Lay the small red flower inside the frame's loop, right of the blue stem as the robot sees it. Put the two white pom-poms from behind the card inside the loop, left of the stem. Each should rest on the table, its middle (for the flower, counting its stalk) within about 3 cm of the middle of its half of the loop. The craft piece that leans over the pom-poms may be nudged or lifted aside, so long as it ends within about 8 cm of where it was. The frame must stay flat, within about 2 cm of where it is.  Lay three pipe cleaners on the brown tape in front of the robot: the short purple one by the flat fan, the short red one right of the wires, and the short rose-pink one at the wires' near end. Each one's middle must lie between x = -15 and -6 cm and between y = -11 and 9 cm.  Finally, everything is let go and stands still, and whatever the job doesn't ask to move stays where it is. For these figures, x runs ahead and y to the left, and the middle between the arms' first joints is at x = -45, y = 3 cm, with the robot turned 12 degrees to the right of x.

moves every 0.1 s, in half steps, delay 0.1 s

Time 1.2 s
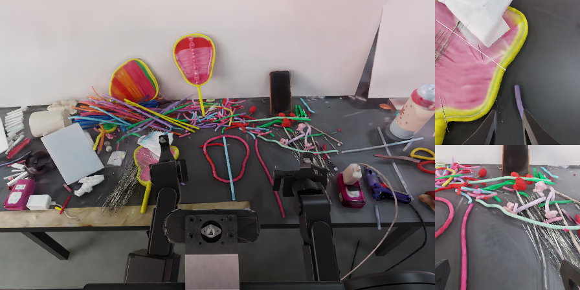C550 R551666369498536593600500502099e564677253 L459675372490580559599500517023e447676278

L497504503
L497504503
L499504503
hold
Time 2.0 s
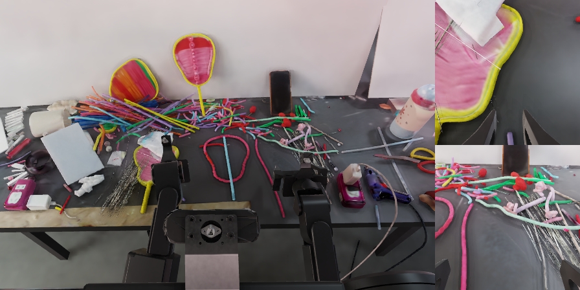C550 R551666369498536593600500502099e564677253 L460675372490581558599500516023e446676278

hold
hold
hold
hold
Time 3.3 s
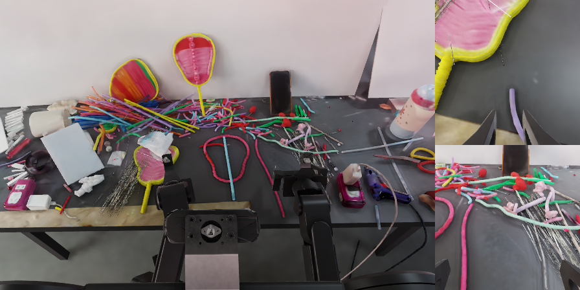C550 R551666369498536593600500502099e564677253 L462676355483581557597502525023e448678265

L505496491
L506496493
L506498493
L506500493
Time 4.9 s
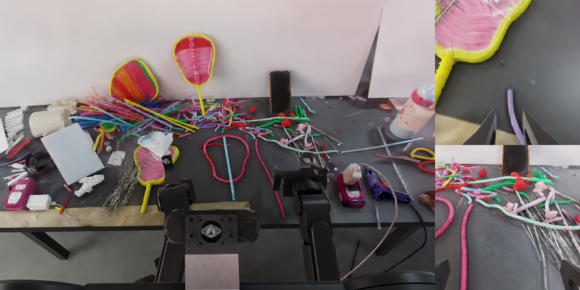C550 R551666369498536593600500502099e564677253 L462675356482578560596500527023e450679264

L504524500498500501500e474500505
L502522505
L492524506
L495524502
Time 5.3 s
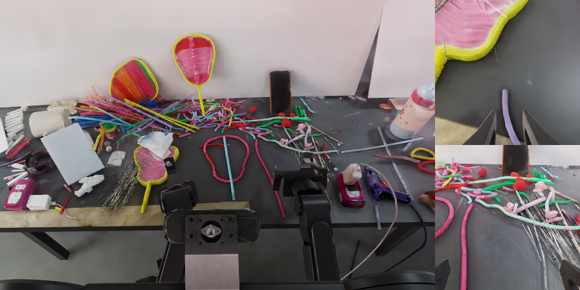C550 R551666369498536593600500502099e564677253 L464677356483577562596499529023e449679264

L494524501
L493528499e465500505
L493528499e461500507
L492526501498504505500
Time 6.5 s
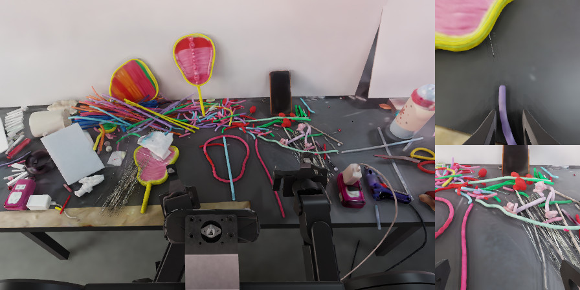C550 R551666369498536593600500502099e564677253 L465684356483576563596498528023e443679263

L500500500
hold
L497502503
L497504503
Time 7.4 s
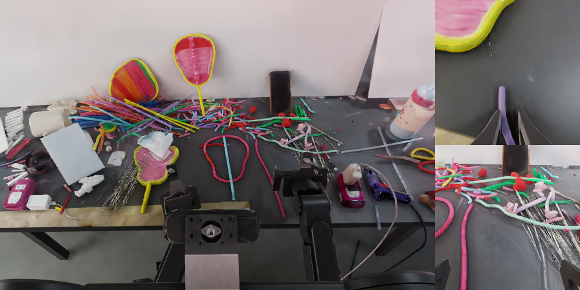C550 R551666369498536593600500502099e564677253 L465684356483576563596497529014e443679263

L498508501498502501487e475498512
L496508502499502503491
L498510501
L500510500
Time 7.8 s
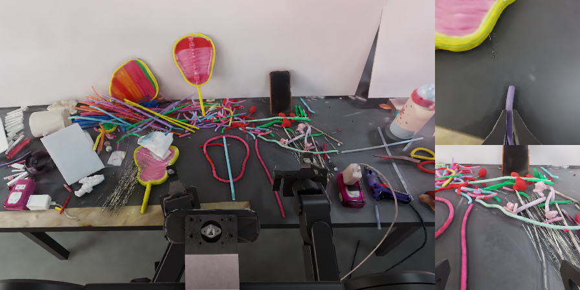C550 R551666369498536593600500502099e564677253 L465684356483575564596498528004e440678264

L498498501
L498486501e489498518
L498470501e492498521
L495454504
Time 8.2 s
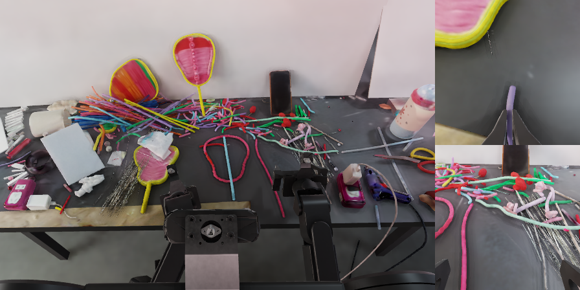C550 R551666369498536593600500502099e564677253 L465684355483577561596498528004e440678265

L495458509506500499496
L497468512508500499496
L495482509
L494486507
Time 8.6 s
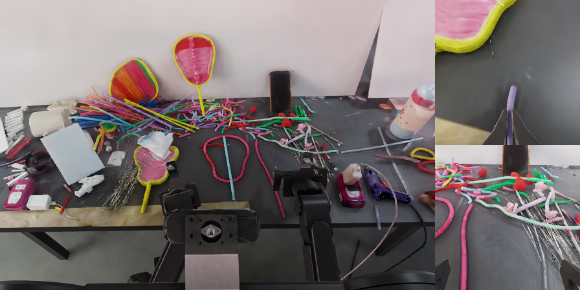C550 R551666369498536593600500502099e564677253 L465681355483578561596498528004e440678267

L494486507
L494484507
L495488504
L497492503
hold
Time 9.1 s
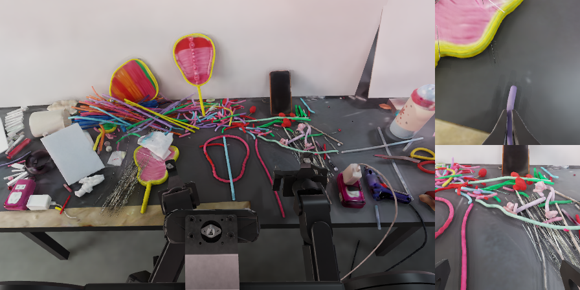C550 R551666369498536593600500502099e564677253 L465679356483577562596498528004e439678268

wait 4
R519500518496502500500 L503488492501510502496
R540502535491502500500 L507476481499522503496
R554498550475508503482 L509472472499542503496
R567506551459514501482 L509474467501554502496
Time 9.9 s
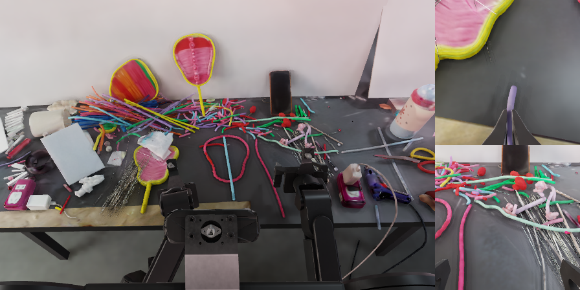C550 R554666373498543590600501502095e565676259 L467676354491577563599499516004e434677268

R563498561458514504472 L498486468502558504496e402482479
R568502563453514504482 L501496469501560502496e400474482
R582506568452514504472 L494508472498552501496
R582508570452514506482 L487518475498548505496
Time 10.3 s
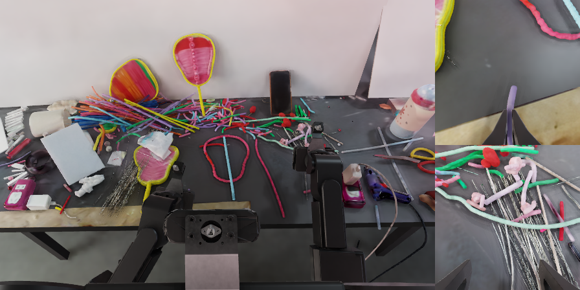C550 R565668383504571570600501493056e570672280 L471673348520577561595499470004e416673267

R581514566450516505472 L491528476499528503496
R576520560450516505482 L496538476498512501496
R570532556464512503488 L506550469496506500496
R568544553477508502500e541442556 L501560464492504501496
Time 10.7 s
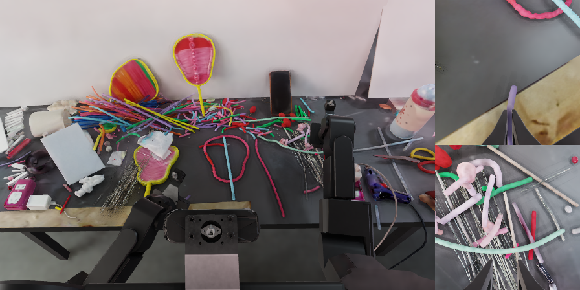C550 R579669395506589544599502483021e576660301 L470676345531575559588501452004e403668266

R554554532481506502500e537456534 L499550474492502501516
R543550522485502500500 L495532485493500503516
R519528513492500501500 L496520491495500502513
R506510504 L497516493
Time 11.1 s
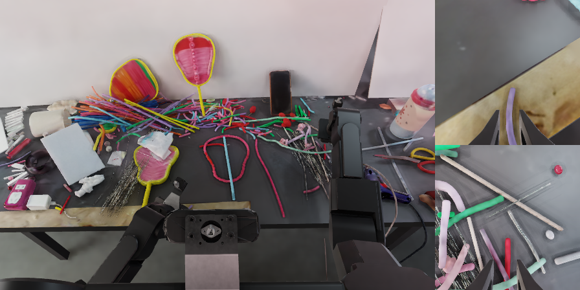C550 R588677402507593535598501479020e581652308 L471680343532576557587501450018e402668262

L495496489
R503496503 L494478487
R503496503 L495452489
R503496503 L496438491e488490521
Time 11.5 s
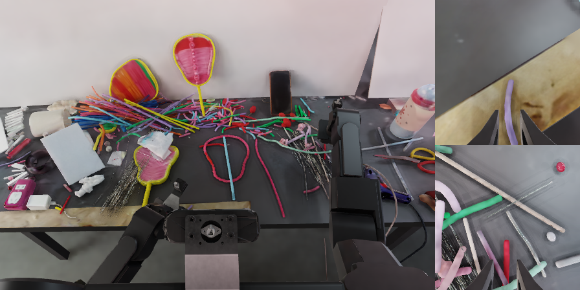C550 R588678402506594534598501479020e582652309 L470680340531579554586501450018e402668262

R504498500 L498452501e488490521
L498474505
L505496498
L505500496
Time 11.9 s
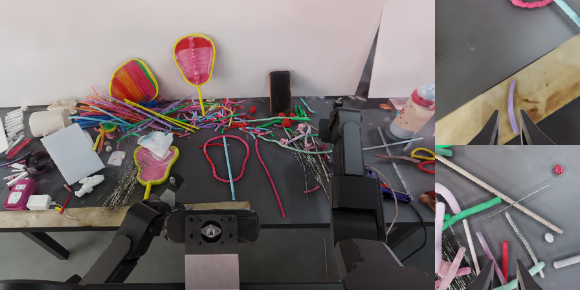C550 R588677403506594534598501480020e582651309 L469673340531577556587501450018e400667265

L505500496
L503498497
L503498497
hold
hold
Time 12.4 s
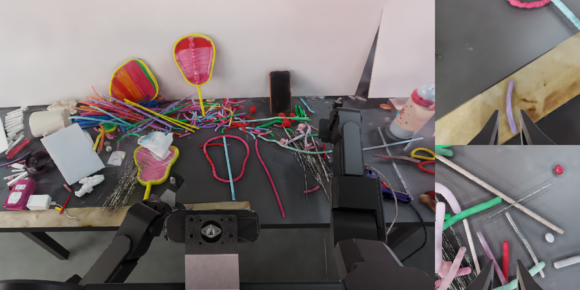C550 R588677403506594534598501480020e582651309 L469673340531577555587501450018e400667265

hold
R503512507502502499500
R504524514504504498500
R501530508
R495528504
R495524502
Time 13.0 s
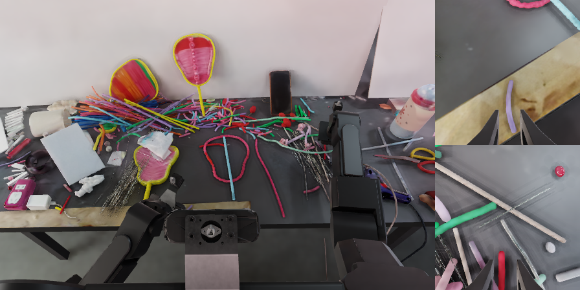C550 R590682404507593536598501478020e582651309 L469672340531577555587501450018e400667265

R494524501
R493518499
R490512498
R490508498500498500491
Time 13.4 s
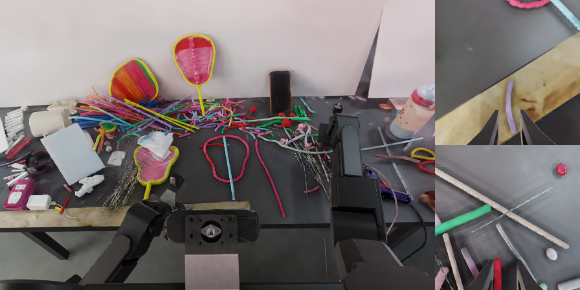C550 R590684404508593536598501478020e582651309 L469672340531577555587501450018e400667265

R490508498500498500491
R491506500500500500495
R492502501
R491504500
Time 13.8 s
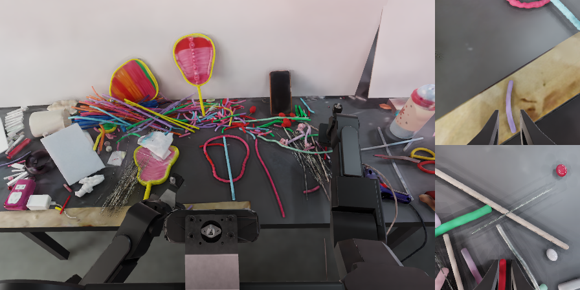C550 R590684405508593536598500478011e582651309 L469672340531577555587501450018e400667265

R494502501
hold
hold
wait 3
R501502497498500501489
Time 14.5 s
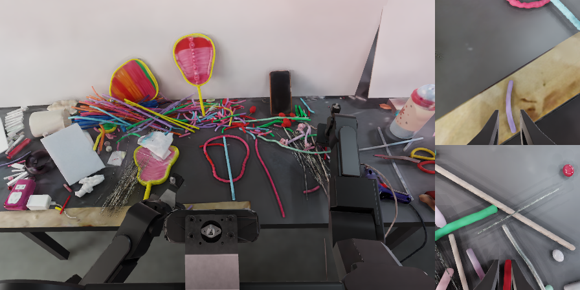C550 R589684405508593536598501478011e581652309 L469672340531577555587501450018e400667265

R501502497498500501489
hold
hold
hold
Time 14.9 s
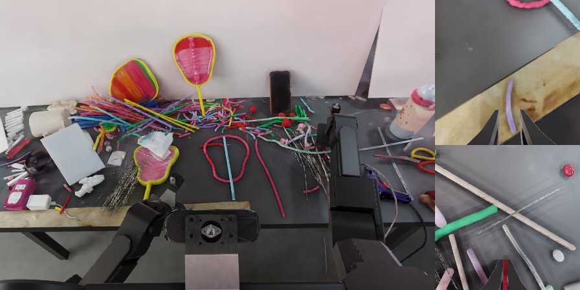C550 R589684405507593536598501478003e581652309 L469672340531577555587501450018e400667265

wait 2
R500496500
R500494500502500499497
R501490502
R500490500504500498497e513496494
R500490509504486498497e522488499
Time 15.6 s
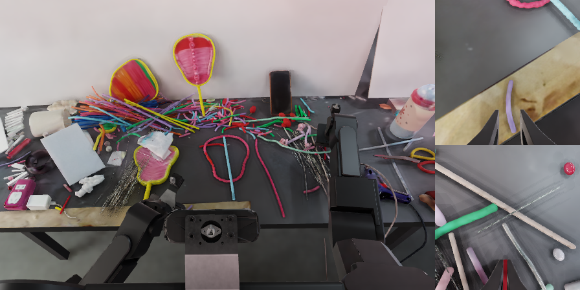C550 R589684405507593536598501478003e582651309 L469672340531577555587501450018e400667265

R504492514503472497497
R520490520502472499497
R520492524499470498497
R514488531499476498497
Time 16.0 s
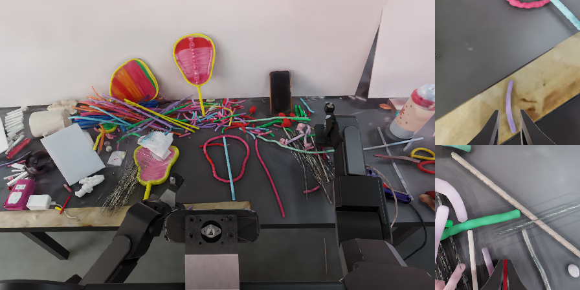C550 R586684407499592538600501498003e585649310 L469672340531577555587501450018e400667265

R510488531499482498497
R507486525500486500497
R511484519500490500497
R515476513
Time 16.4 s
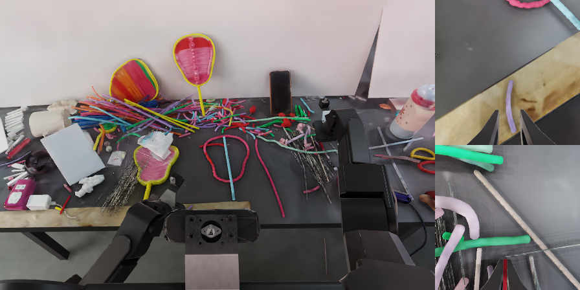C550 R585684412494593537599501513003e587643315 L469672340531577555587501450018e400667265

R515468509
R508448507
R506430508
R507436515508502499497
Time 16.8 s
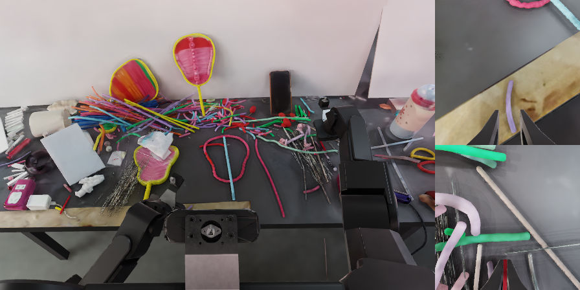C550 R585682411493594533599502515003e587642316 L469672340531577555587501450018e400667265

R512456517508502499497
R512472512506502499497e514486502
R513476509
R517478508
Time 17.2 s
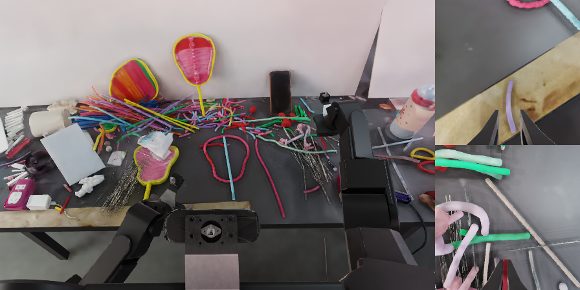C550 R584678411493593535599502514003e588641316 L469672340531577555587501450018e400667265

R512476508
R508480507
R505486506
R503496503
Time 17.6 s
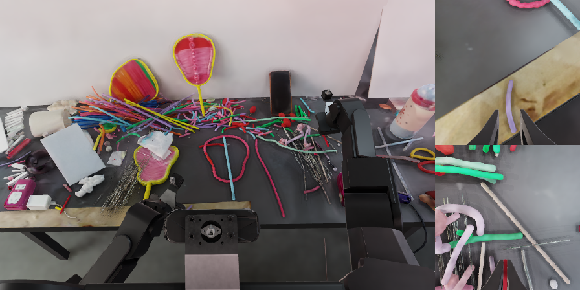C550 R586675412494593537599501514003e589640316 L469672340531577555587501450018e400667265

hold
hold
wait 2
R478488490 L487496525496492502500
R459474481 L476492548493486503500
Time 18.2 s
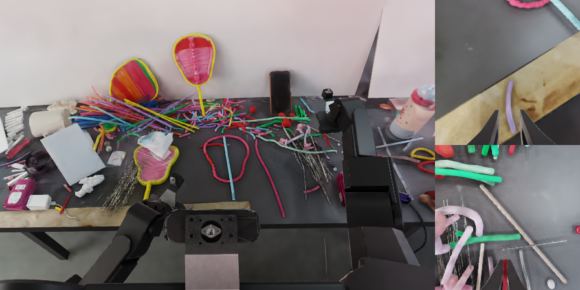C550 R586674412495593537599500513003e588640316 L469673339531578554587501450018e401666266

R410472475505496502497 L457476594493476503500
R372496460 L445472622488468503500
R343518455503496503497 L435474633487464506500e500464616
R349520457e440558475 L432480630485464507500e489448617
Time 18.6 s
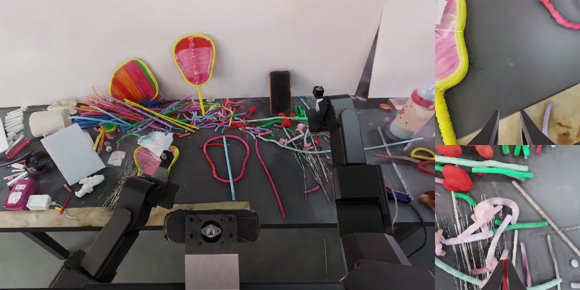C550 R572669407496592538599500510003e584646313 L460668356519583552594499466018e402664279

R365534460e452544478 L427490615497454508500
R382550463500494500497 L417500602507438506500
R414556471 L425514582507436501500
R433554478497494503497 L436512582509438500500e542494549
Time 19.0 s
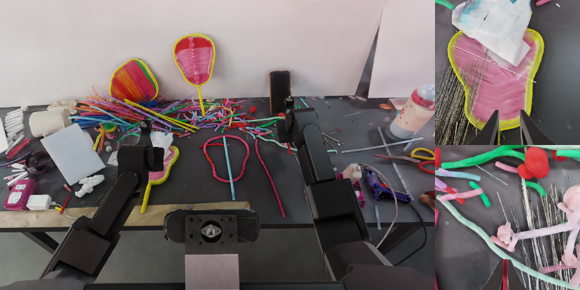C550 R550674402496592540599500510003e574654311 L444665377496583556600502503018e404659295

R472548486 L427502581512436501506e540488554
R485550487e501508488 L417506573509436505506
R489542485495500498517e507504490 L430524554503436503500
R494536483492498497517 L430526545502434505500
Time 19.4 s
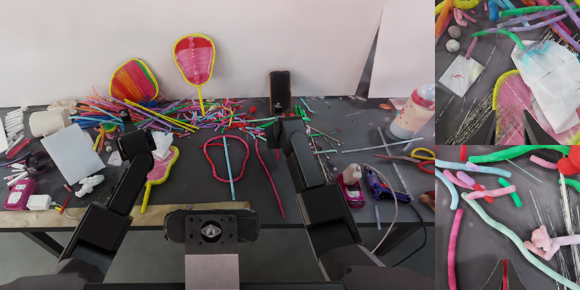C550 R543679401494591542599501512004e571656309 L428665391469577556587500549023e413658304

R508526488495502498514 L430528539502436504500
R508522488 L427532533500436504500
R506516475507500501500 L426532525498438505500e568472557
R507510462517500503500 L433532522498440505500e570462563
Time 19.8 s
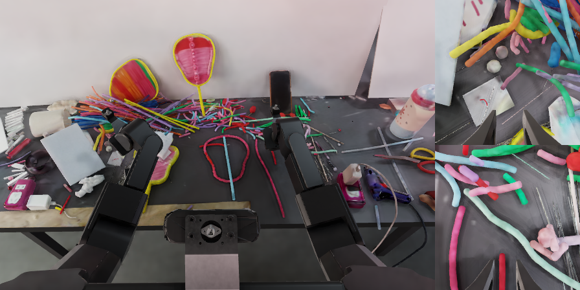C550 R543680401494590542599500513019e572657308 L412669398443572539556499583023e423654313

R510502440530502504500e537542413 L462532513497458499500
R509484439545502506500e537544398 L483526510492476497500
R506484440538496502500 L492518501495488498500
R497492444528498505500 L505512502494498496500
